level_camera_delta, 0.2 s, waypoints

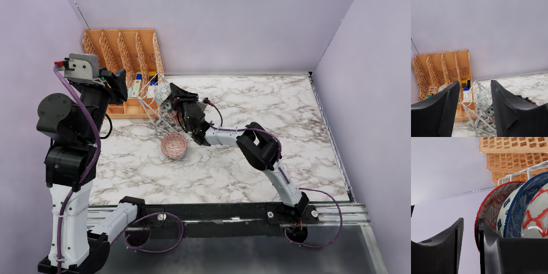R -133 705 637, -26 -13 96, -34 94 3, 21. L -228 404 421, 13 -18 97, 99 1 -13, 44. Camera 941, 0 87 50, 100 0 0

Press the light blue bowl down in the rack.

R511517493489496482509 L500500500500500500501
